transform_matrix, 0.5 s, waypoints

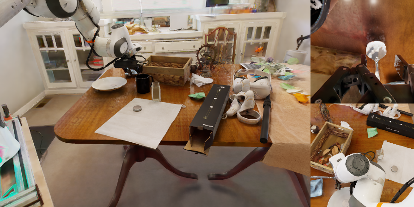R 737 368 52, 33 18 -93, -62 78 -7, 49. Camera 135 -682 470, 51 72 -46, 80 -60 -4
matrix: -0.711 -0.620 0.332 0.737 -0.599 0.781 0.177 0.368 -0.370 -0.073 -0.926 0.052; gripper: 0.049

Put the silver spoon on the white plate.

matrix: -0.707 -0.623 0.334 0.742 -0.599 0.779 0.185 0.370 -0.376 -0.069 -0.924 0.046
